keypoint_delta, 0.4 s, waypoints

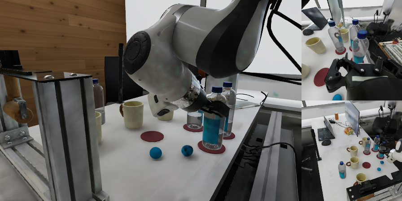R 177 165 512, 59 49 64, 72 4 -69, 88. Camera 303, 0 25 97, 100 0 0

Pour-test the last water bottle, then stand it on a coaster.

R445414523559548442464566377
